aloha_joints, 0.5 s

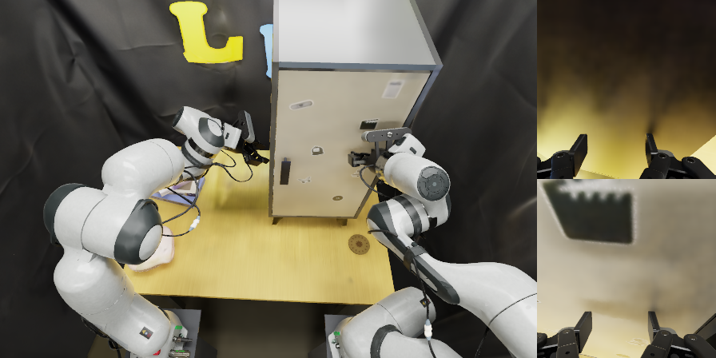R joints 30 -52 -30 -158 -37 155 16, 473 -307 605, 73 14 -67, 18 -98 0, 63. L joints -29 7 9 -121 -65 135 102, 568 0 460, 15 -73 -67, -98 -22 2, 64. Camera -132 -26 1382, 54 1 -84, 3 -100 1
[-0.501, 0.118, 0.160, -2.105, -1.141, 2.359, 1.786, 0.71, 0.519, -0.916, -0.527, -2.756, -0.646, 2.700, 0.281, 0.70]

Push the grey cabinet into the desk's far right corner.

[-0.541, 0.067, 0.127, -2.131, -1.163, 2.450, 1.689, 0.70, 0.634, -0.804, -0.665, -2.631, -0.646, 2.761, 0.163, 0.70]
